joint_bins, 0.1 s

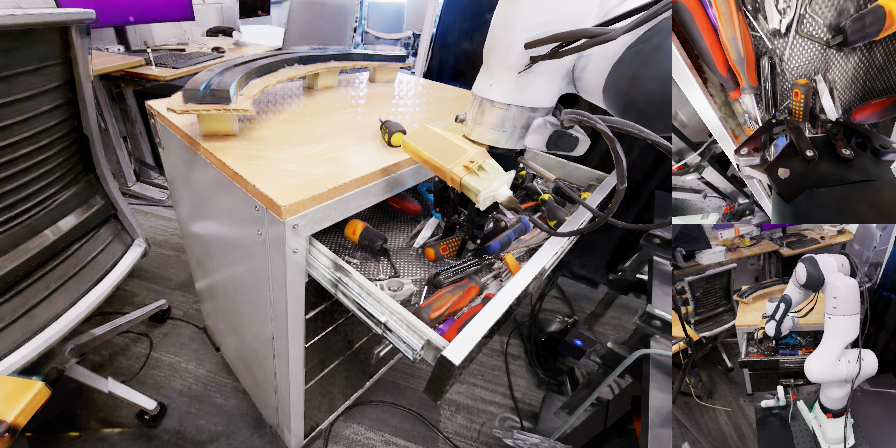R joints 0 23 19 -139 -22 159 147, 452 185 -102, 1 -1 -100, 95 -33 2, 28. Camera 341 602 201, 52 -62 -59, -74 -67 6

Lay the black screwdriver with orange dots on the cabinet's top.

127 128 128 128 129 129 127 1
